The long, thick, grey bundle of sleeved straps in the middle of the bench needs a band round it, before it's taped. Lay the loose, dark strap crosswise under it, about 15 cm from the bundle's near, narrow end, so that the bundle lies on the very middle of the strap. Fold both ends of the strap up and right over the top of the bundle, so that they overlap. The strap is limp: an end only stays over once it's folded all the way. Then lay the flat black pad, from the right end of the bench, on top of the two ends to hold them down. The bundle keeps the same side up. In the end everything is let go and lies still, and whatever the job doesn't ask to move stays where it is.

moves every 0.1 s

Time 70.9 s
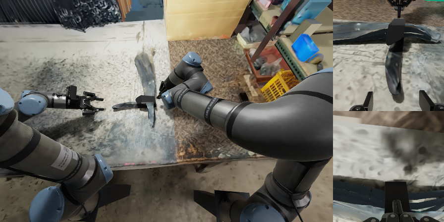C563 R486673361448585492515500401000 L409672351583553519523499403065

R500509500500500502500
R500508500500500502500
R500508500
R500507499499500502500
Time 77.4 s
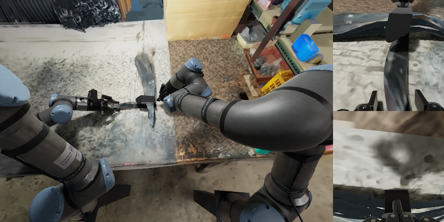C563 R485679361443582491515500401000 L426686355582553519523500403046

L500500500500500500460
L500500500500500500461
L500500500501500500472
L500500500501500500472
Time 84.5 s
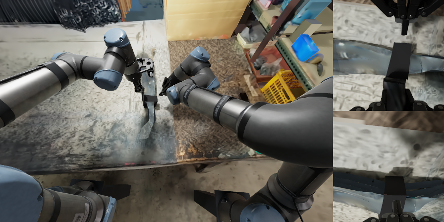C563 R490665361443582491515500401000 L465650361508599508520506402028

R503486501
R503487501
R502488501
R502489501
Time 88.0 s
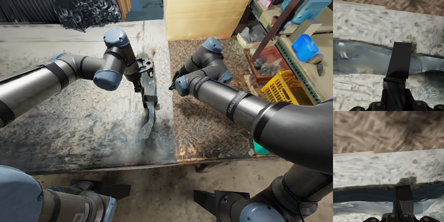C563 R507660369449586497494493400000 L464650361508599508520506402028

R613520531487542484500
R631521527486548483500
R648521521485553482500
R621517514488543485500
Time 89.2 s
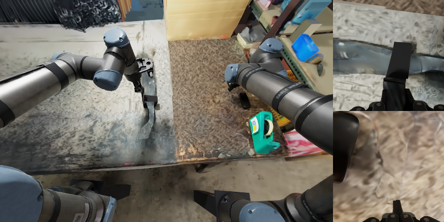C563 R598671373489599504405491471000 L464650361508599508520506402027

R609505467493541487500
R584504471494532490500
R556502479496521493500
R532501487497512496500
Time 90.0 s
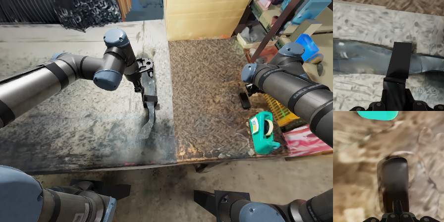C563 R622672364500600500400500503000 L464650361508599508520506402027

hold
hold
hold
R499500500500500500540 L505501501499500505490
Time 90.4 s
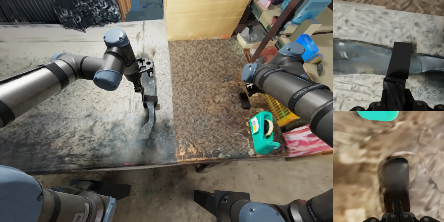C563 R623672364500600500400500503000 L464650361508599508520506402027

R499501500500500500540 L511502502499500511490
R499501500500500500540 L513502502498500514490
R499501500500500500540 L516503503497500518490
R500500500500500500540 L518504503497500521490
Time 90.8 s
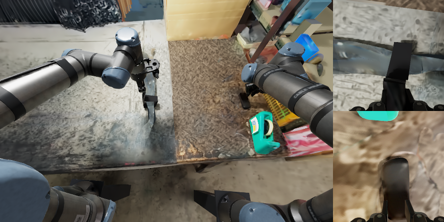C563 R623672364500600500400500503034 L467651361498600507519507402027

R500500500500500500540 L517504503497500519490
R500501500500500500529 L518505503497500521490
R500501500500500500529 L518507503497500522490
R500501500500500500520 L515506502497500519490
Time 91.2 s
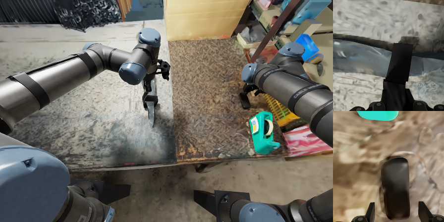C563 R623672364500600500400500503065 L471652362481598504518508402027

R500500500500500500507 L515509502497500521490
L515511502497500522490
L512510502497501519490
L512512502497501521490
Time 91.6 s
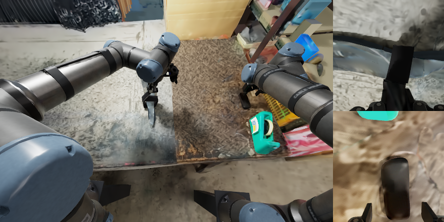C563 R623672364500600500400500503069 L475654362464593502516508402027

L512513502496501523490
L509511501497500519490
L509513501497500521490
L508514501496500523490
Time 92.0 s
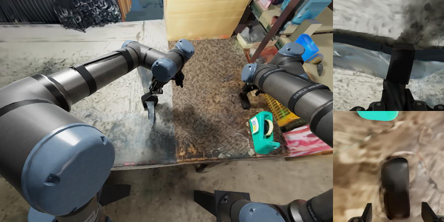C563 R623672364500600500400500503069 L477657362449586500515508401027

L507516501496500526490
L507517501496500528490
L505513501497500522490
L504509501498500516490
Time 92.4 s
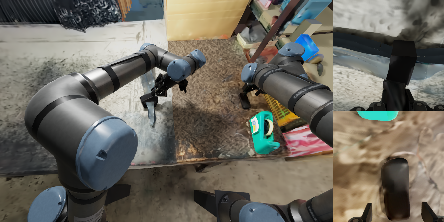C563 R623672364500600500400500503069 L479661363432573497513508401027

L502505501499500509534
L501502501499500505534
L500501500499500502534
L500501500500500501534
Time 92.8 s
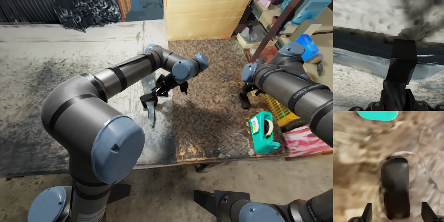C563 R623672364500600500400500503069 L479662363428569496513508401038

L500501500500500500530
L500500500500500500514
hold
hold
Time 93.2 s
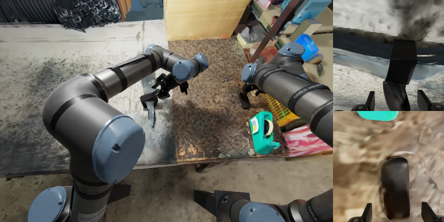C563 R623672364500600500400500503069 L479662363427569496513508401061

hold
hold
hold
hold
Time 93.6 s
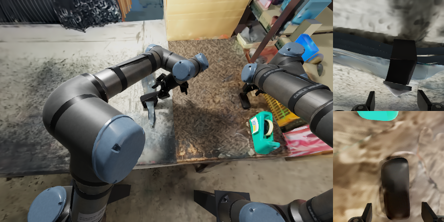C563 R623672364500600500400500503069 L479662363427569496513508401061

hold
L500494500
L500488500
L500482500
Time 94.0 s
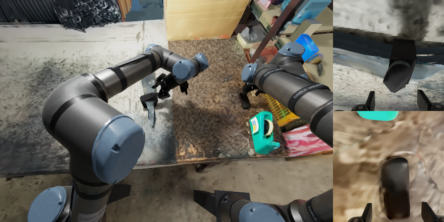C563 R623672364500600500400500503069 L479661363428569496513508401061

L500477500
L500476500
L500476500
L500477500
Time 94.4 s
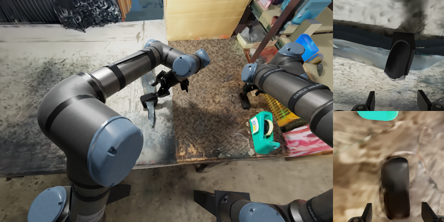C563 R623672364500600500400500503069 L479656363428569496513508401061

L500478500
L500482500
L500483500
L500485500
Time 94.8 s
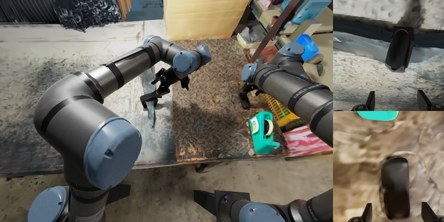C563 R623672364500600500400500503069 L479652363428569496513508401061

L500485501
L500486501
L500487501
L500488500
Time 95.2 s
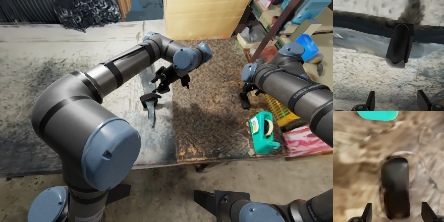C563 R623672364500600500400500503069 L479649363428569496513508401061

L500489500
L500490500
L500491500
L500491500
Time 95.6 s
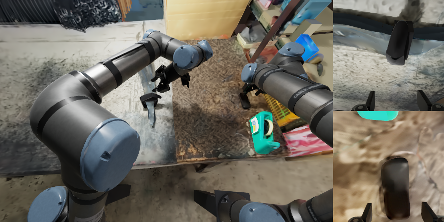C563 R623672364500600500400500503069 L479647363428569496513508401061

L500492500
L500493500
L500493500
L500494500
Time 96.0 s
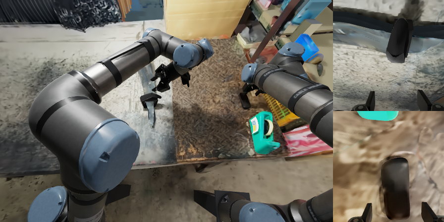C563 R623672364500600500400500503069 L479645363428569496513508401061

L500494500
L500494500
L500494501
L500494501
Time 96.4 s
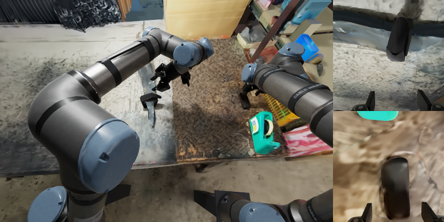C563 R623672364500600500400500503069 L479644363428569496513508401061

L500494501
L500495500
L500495500
L500495500
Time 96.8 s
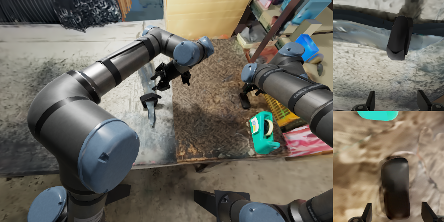C563 R623672364500600500400500503069 L479643363428569496513508401061

L500496500
L500496500
L500497500
L500498500
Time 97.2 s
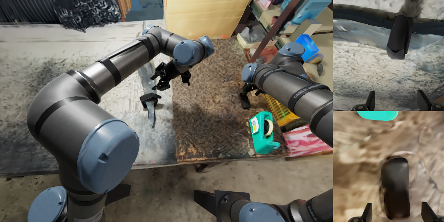C563 R623672364500600500400500503069 L479642363428569496513508401061

hold
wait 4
L496500500499500499500
L487501499496498497500
L473502497492496493500
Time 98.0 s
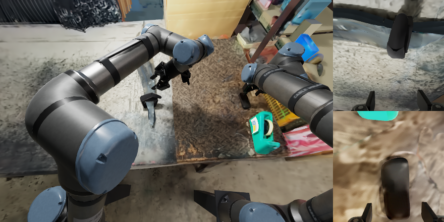C563 R623672364500600500400500503069 L478642363428570496513507401061

L456504493488493488500
L441505489484490482500
L429506484481488475500
L421507479480487468500
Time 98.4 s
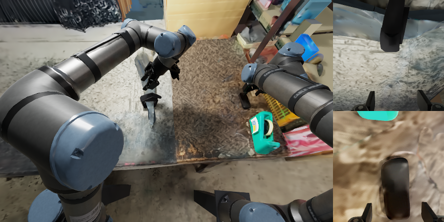C563 R623672364500600500400500503069 L465643361439577481520493402061

L418507475481486462500
L419506471484487456500
L424504469489488451500
L430502469495489448500
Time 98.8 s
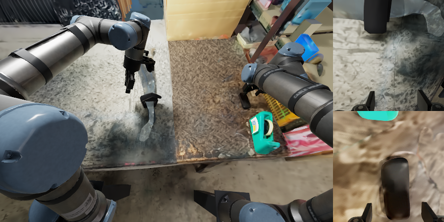C563 R623672364500600500400500503069 L446644354471588463525470408061

L437499471503491447500
L445496475510492447500
L452494480518493450500
L458491485524494454500
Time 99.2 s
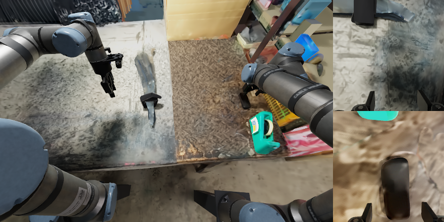C563 R623672364500600500400500503069 L431643348515593467517465408061

L462489490528494459500
L466488494530495465500
L470488497530496471500
L475489499529496478500
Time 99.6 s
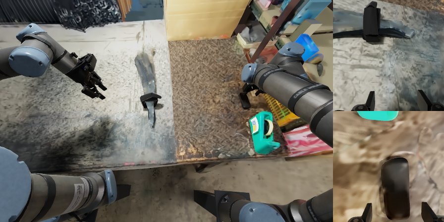C563 R623672364500600500400500503069 L423640346545589490513482402061

L480490500525497484500
L485493500519497489500
L490496500512498493500
L494498500507499496500
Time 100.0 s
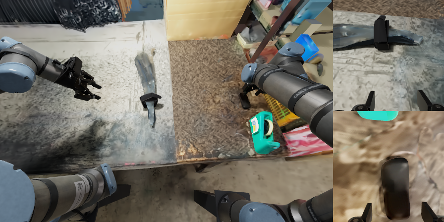C563 R623672364500600500400500503069 L419638347554584506514498401061

L497500500503499498500
hold
hold
hold
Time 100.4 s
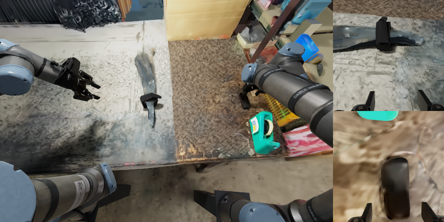C563 R623672364500600500400500503069 L418638347555583508515500401061

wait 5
R499506499500499500500
R499512498
R499518497500497500500
R499522496500497500500
R499520496500497500500
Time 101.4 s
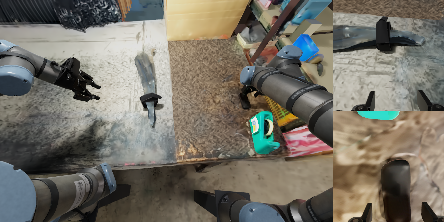C563 R623675364500600500400500502069 L418638347555583508515500401061

R499520497
R499521498
R499523499
R499524499500499500500
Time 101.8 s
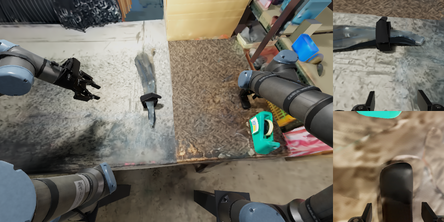C563 R623680363500600500400500500069 L418638347555583508515499401061

R499521499
R499519500
R499518500
R499513500
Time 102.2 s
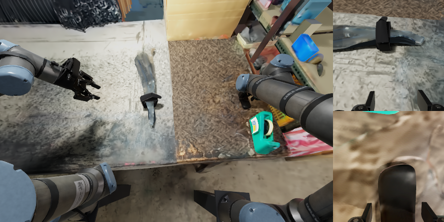C563 R622685363500600500400500500069 L418638347555583508515499401061

R499509500
R499504500500499500460
R499500500500499500460
R500497500500499500460
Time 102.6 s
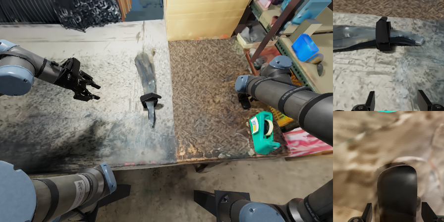C563 R622686363500600500400500500064 L418638347555583508515499401061

R500495500
R500494500500500500460
R500493501501500500460
R500477502501500500460
